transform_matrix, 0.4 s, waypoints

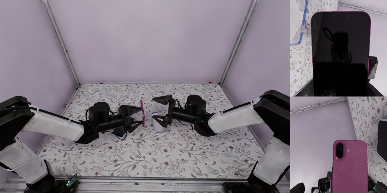R 293 -27 182, 39 92 -9, -21 0 -98, 94. L 257 43 169, 43 -89 -15, 25 -4 97, 71. Camera -175 4 651, 76 2 -65, 2 -100 -2
right matrix: 0.895 -0.213 0.391 0.293 -0.400 -0.001 0.916 -0.027 -0.195 -0.977 -0.086 0.182; gripper: 0.094
left matrix: 0.869 0.253 0.426 0.257 0.450 -0.042 -0.892 0.043 -0.208 0.967 -0.150 0.169; gripper: 0.071

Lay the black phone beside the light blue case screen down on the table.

right matrix: 0.896 -0.218 0.387 0.291 -0.398 -0.006 0.917 -0.026 -0.197 -0.976 -0.092 0.181
left matrix: 0.882 0.218 0.419 0.257 0.427 0.009 -0.904 0.041 -0.201 0.976 -0.085 0.187; gripper: 0.030
